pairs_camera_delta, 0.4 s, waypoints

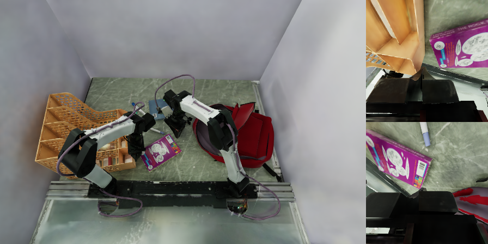R -34 71 994, -29 65 70, 57 -47 67, 0. L -232 179 919, -21 61 76, 95 -5 30, 0. Camera 960, 3 -52 -85

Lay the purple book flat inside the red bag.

R: position x=+8 y=+27 z=+21 rotation rx=-0.2 ry=+0.4 rz=+0.1 | L: position x=+7 y=+25 z=+25 rotation rx=-0.1 ry=+0.2 rz=+0.5
